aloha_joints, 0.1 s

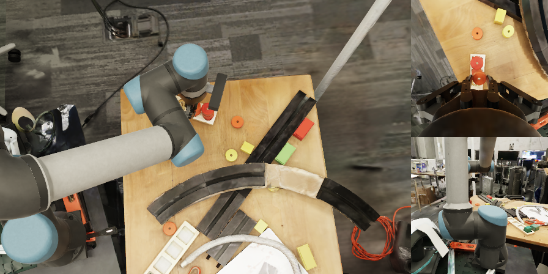R joints -163 -77 114 -126 -90 45, 450 275 92, 0 0 -100, -47 -88 0, 36. Camera 394 -101 1181, 6 25 -97, 98 -22 0
[-2.850, -1.344, 1.982, -2.207, -1.568, 0.781, 0.43]

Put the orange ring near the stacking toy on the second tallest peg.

[-2.833, -1.323, 1.973, -2.218, -1.568, 0.854, 0.00]
